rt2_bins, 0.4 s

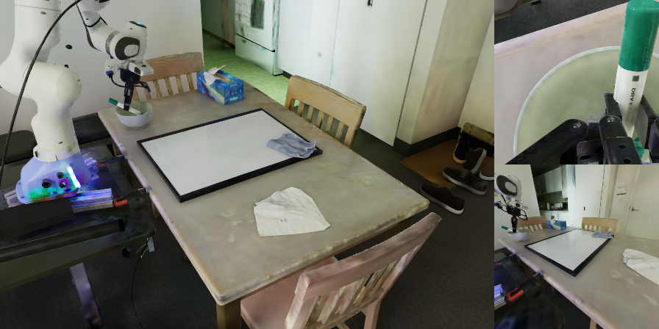R 307 370 85, -27 9 -96, 31 95 0, 17. Camera -48 -1231 822, 42 72 -55, 86 -51 0

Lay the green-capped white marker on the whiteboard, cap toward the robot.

0 124 130 157 128 128 128 254
